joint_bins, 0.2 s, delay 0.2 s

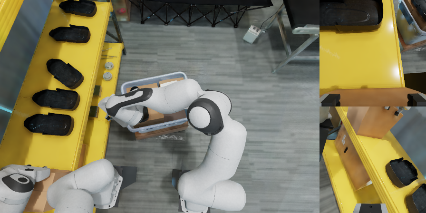R joints -7 49 61 -126 42 167 -118, 323 261 162, -31 73 -61, 46 68 57, 0. L joints 31 -34 74 -168 34 149 117, 37 574 188, 28 -1 -96, -4 -100 0, 70. Camera 72 -49 1120, 33 2 -94, 6 -100 0

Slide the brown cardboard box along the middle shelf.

121 120 125 121 130 127 133 0 126 128 139 137 127 122 140 229
